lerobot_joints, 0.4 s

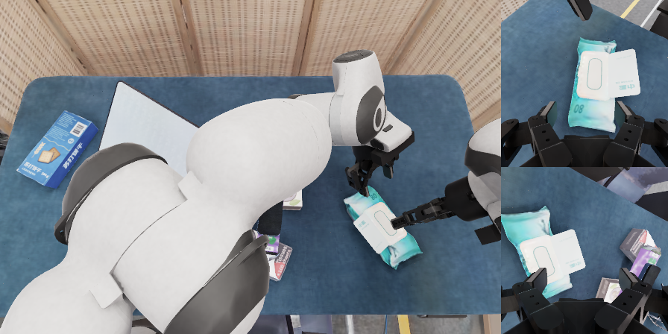R joints -27 -13 2 -149 23 113 75, 331 -319 183, -15 46 -87, -32 81 49, 85. L joints -39 38 -2 -91 -39 119 76, 434 -282 127, -41 -40 -82, -66 75 -4, 69. Camera 152 1 841, 39 3 -92, 8 -100 0
{"right_j1.pos": -26.6, "right_j2.pos": -13.5, "right_j3.pos": 2.3, "right_j4.pos": -149.3, "right_j5.pos": 23.2, "right_j6.pos": 113.4, "right_j7.pos": 75.4, "right_grip.pos": 100, "left_j1.pos": -38.8, "left_j2.pos": 37.6, "left_j3.pos": -2.4, "left_j4.pos": -91.3, "left_j5.pos": -39.2, "left_j6.pos": 119.0, "left_j7.pos": 76.1, "left_grip.pos": 81}

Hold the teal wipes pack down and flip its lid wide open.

{"right_j1.pos": -27.0, "right_j2.pos": -15.2, "right_j3.pos": 2.4, "right_j4.pos": -149.3, "right_j5.pos": 21.8, "right_j6.pos": 111.8, "right_j7.pos": 77.5, "right_grip.pos": 100, "left_j1.pos": -38.5, "left_j2.pos": 32.5, "left_j3.pos": -1.7, "left_j4.pos": -94.7, "left_j5.pos": -37.7, "left_j6.pos": 115.3, "left_j7.pos": 73.9, "left_grip.pos": 100}
